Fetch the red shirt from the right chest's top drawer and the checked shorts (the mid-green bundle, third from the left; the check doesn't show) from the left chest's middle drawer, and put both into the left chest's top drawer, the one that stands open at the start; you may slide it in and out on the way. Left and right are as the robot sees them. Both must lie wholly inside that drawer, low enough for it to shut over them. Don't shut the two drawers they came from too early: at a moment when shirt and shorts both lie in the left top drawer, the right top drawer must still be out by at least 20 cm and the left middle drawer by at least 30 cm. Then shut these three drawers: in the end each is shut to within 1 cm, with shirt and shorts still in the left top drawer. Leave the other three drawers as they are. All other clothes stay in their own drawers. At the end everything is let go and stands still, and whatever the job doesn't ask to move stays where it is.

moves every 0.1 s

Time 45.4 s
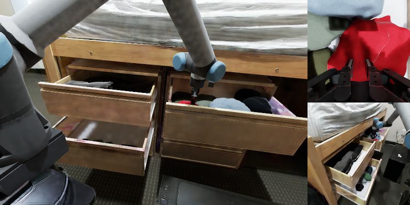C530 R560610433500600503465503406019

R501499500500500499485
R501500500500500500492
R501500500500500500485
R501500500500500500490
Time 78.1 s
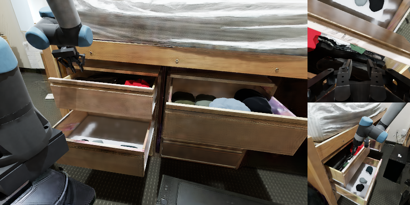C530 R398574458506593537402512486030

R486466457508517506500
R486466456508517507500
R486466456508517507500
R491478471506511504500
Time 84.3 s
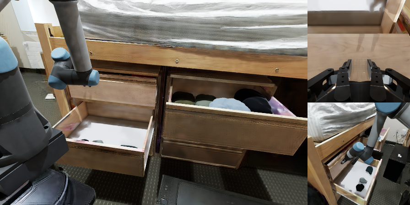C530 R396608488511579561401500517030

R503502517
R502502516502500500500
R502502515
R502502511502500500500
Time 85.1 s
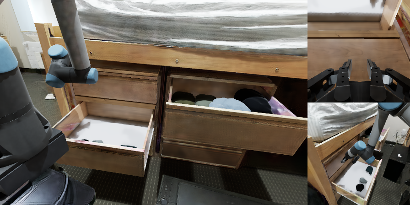C530 R396603486511577563401500517030

hold
hold
hold
hold
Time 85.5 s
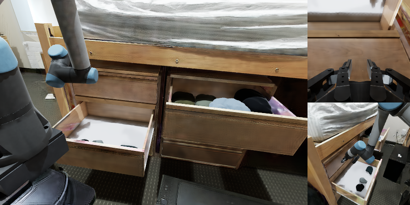C530 R396603486511577563401500517030

R487520477494499502500
R456566416480498506500
R459562421481498505500
R446586364470499506500
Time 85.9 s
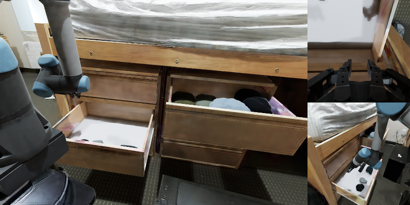C530 R383620463505588548401497516030

R470551413481499504500
R458576336467500504500
R481538406481500502500
R479548349471501500500
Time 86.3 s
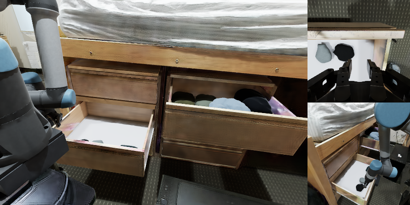C530 R370641419500598518401497517030

R492525395479501499500
R494521410483500499500
R499505476495500500500
R500502497
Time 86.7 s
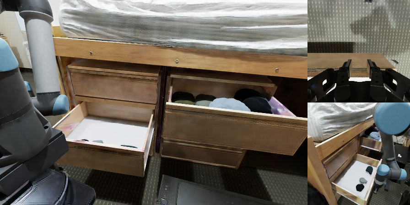C530 R367647395500600502402500517030

R500501497
R500501498
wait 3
R500513500
R500540502498500500500
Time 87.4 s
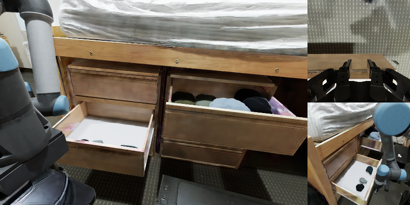C530 R367649395500600502402500518030

R500565502496500500500
R501562501496500500500
R501534499
R501510500
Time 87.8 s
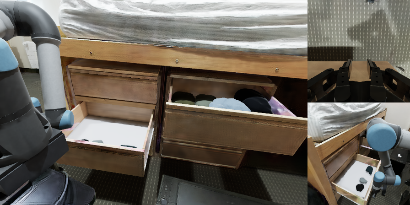C530 R367667395500600498402500517030

hold
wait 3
R501500506
R502500510
R502500512
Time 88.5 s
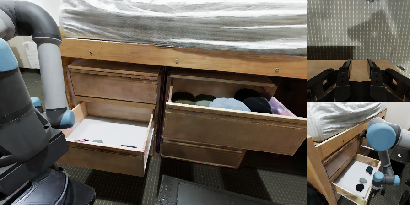C530 R368667397500600498402500518030

R501499511
R500499511
R501498511
R501499511
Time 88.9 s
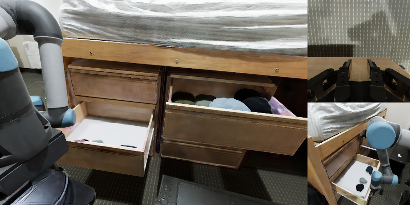C530 R368667400500600497402500518030

R501499511
R501499514
R502498517
R502498517
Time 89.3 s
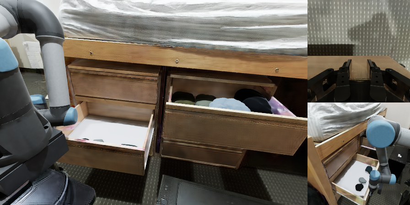C530 R369667404500600497402500517030

R503498517503500500500
R503499518504500500500
R505499520505500500500
R505500520505500499500
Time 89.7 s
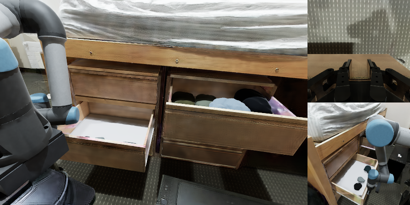C530 R370667409500600501402500517030

R505500518505500499500
R505500518505500499500
R505500518505500499500
R505500516504500499500
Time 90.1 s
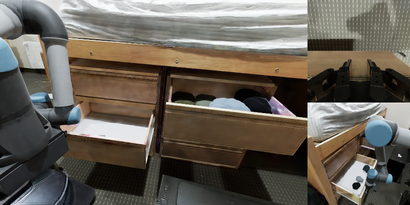C530 R372667415501600507402500517030

R505500515504500499500
R505500516504500500500
R506501518505500499500
R506501518505500499500
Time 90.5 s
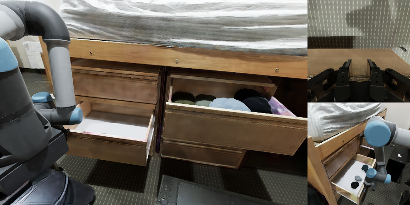C530 R374667421502599512401500517030

R506501517505500499500
R505500517504500500500
R505500518504500499500
R505500516504500499500
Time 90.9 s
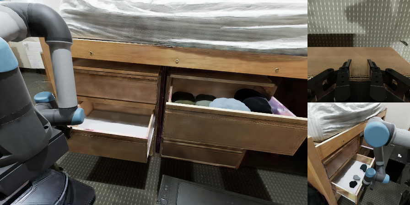C530 R375667426503598517401500517030

R505501516504500499500
R506501515504500500500
R506501517505500499500
R506500517505500499500
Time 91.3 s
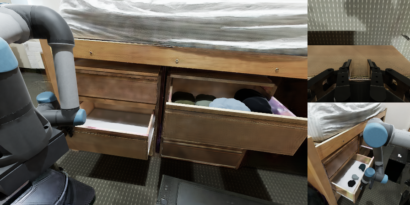C530 R377667432504597522401500517030

R505500518505500499500
R505500517504500499500
R505501517505501499500
R505500515504501499500
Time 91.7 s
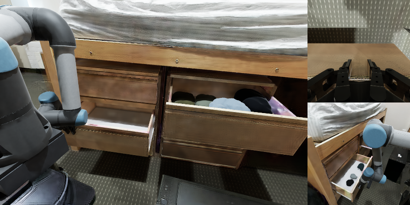C530 R379668437505596528401500517030

R505500515504500500500
R506500516504500499500
R506501518505500499500
R506501518505500499500
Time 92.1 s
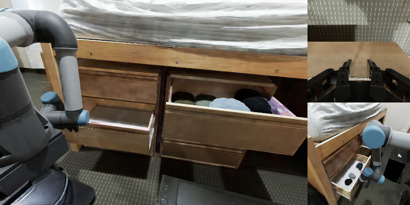C530 R381668443506594533401500517030

R505500517504500500500
R505500517504500499500
R505500517504501499500
R505501514504500499500
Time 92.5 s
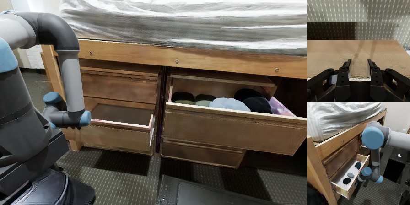C530 R383668449507593537402500517030

R505500514504500500500
R505501515504500500500
R506500517504500499500
R506501517504500499500
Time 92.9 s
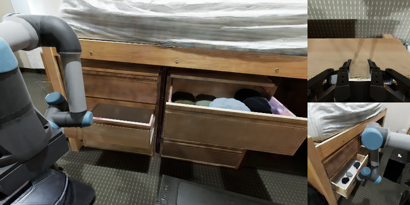C530 R384668454507591541401500517030

R506500517504500499500
R505501517504501500500
R505500517504500499500
R505500514503500499500
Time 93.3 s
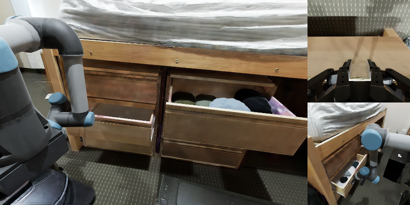C530 R386668460508589546401500517030

R505500514503500499500
R505500514503501500500
R506501516503500500500
R506501517503500500500
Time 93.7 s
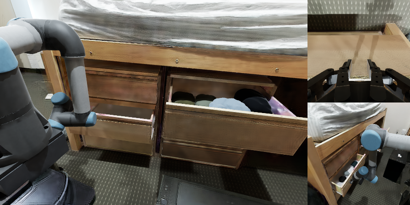C530 R388668465508587549401500517030

R506501517503500499500
R505500517503500499500
R506500516503500499500
R505501514
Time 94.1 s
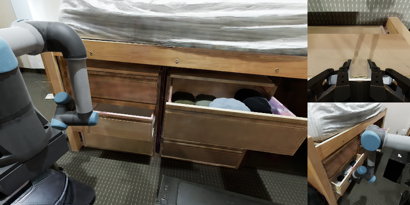C530 R390668471509585552401500517030

R505501513503500500500
R504501514
R505500516503500499500
R505501517503501499500
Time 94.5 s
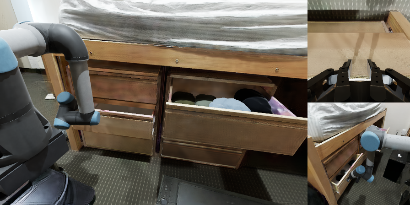C530 R391668476509583555401500517030

R506501516503500499500
R506501516503500500500
R506500516
R505501514502501500500
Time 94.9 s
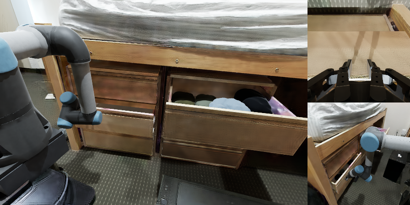C530 R393667482510581558401500517030

R504501513502500499500
R504501514503500499500
R505500516
R506500516503500500500
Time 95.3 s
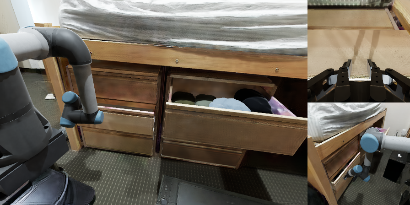C530 R395667487511579560401500517030

R506501516
R505501516503500500500
R505501515502501500500
R505501513503501499500
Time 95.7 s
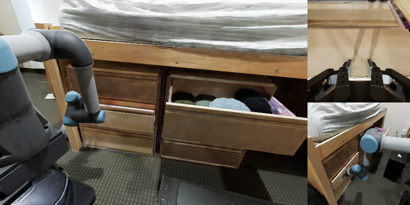C530 R397667493511577563402500517030

R504501508
R499489486
R496476466
R496478470
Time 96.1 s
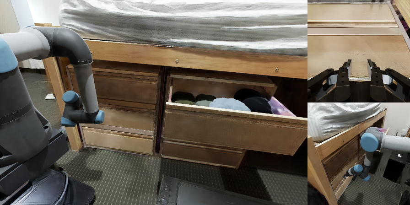C530 R396663487512577563402500518030

R498488489
R499498502
hold
hold
R507492491499500501500
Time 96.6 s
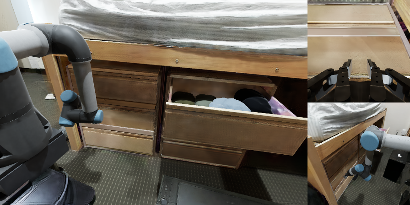C530 R396661486512577563402500518030

R514484482497501501500
R526473468495502501500
R531467463495503501500
R536463457495503502500
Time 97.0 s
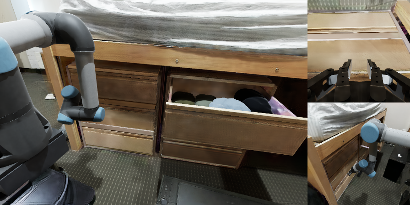C530 R404652474512580558402500520030

R535463458495503502500
R535463457494503502500
R535463458494503501500
R535463457494504502500
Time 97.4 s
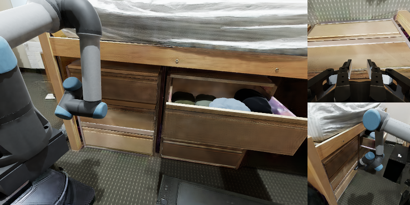C530 R416639458512585552403499524030

R535464458495504501500
R535464457495504502500
R535464457494503501500
R536463457494503502500
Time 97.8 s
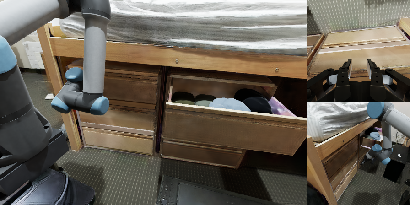C530 R428627442512588545404499529030

R535463457494503502500
R535464456494503502500
R535464456494503502500
R535464456494503501500
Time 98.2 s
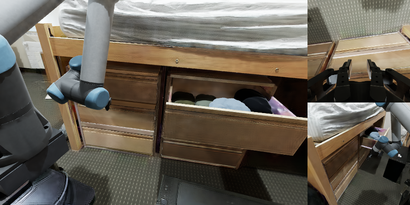C530 R439614425511592538405498532030

R535464457495503501500
R534464456494503501500
R535464456494503502500
R535464456494504502500
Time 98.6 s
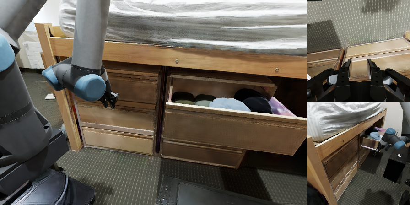C530 R451601409511595530407499536030

R535464456495504502500
R534464456494503502500
R534464456494503502500
R534464457494503501500
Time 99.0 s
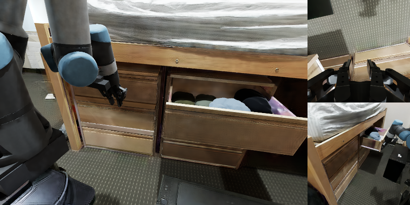C530 R463588393509597523408499540030

R534464456495504501500
R522477472497502501500
R510490487
hold
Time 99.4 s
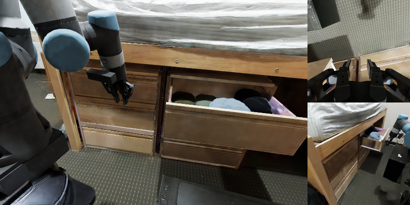C530 R469581384508598519409500542030

hold
hold
R508501502
R530506507502500499500
R561514513504500499500
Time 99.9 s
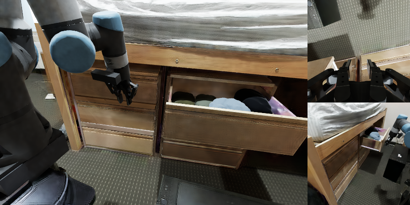C530 R476582385509597520409500542030

R588525514505500498500
R604535510506500498500
R606545502506500497500
R597549494506500497500
